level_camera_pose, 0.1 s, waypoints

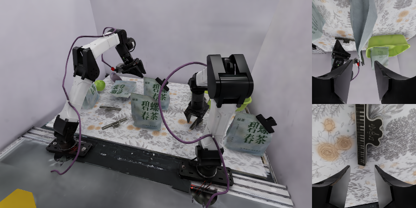R 195 534 599, 15 97 20, 81 -1 -58, 42. L -84 364 820, 42 91 -6, 24 -5 97, 42. Camera 576, 0 57 82, 100 1 0
R549634400515597520581499442042 L479591455542591494524495597042

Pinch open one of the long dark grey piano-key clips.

R549633400516596521581499441042 L479591455542591495524495597042
